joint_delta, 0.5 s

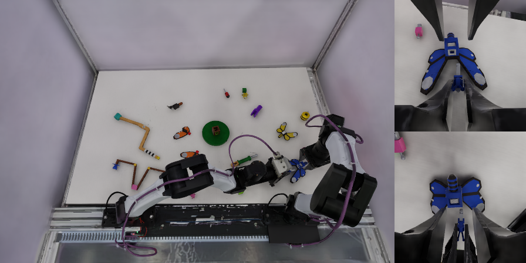R joints -25 76 47 -55 7 48, 187 -384 67, 4 -14 -99, -96 -29 0, 35. L joints -76 141 82 51 -1 -1, 163 -312 47, 27 -95 -14, -96 -27 3, 12. Camera -150 17 968, 48 2 -88, -1 -100 -3

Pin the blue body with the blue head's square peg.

R500500500500500500501 L499501508510488505488
